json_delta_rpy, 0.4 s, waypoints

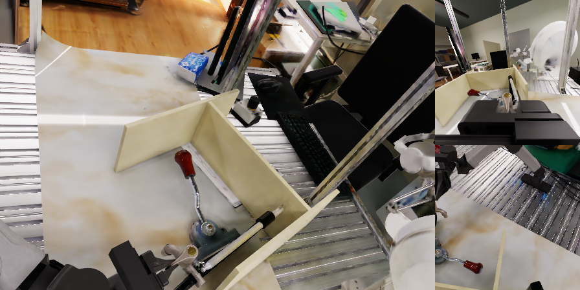R 542 -277 160, 94 35 2, 35 -93 -13, 5. Camera 325 -509 765, 45 57 -68, 89 -30 34

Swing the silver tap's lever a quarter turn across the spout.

{"arm": {"position": {"x": 4.7, "y": 3.0, "z": -7.2}, "rotation": {"roll": 2.3, "pitch": 2.7, "yaw": -2.2}, "grip": 0.00}}
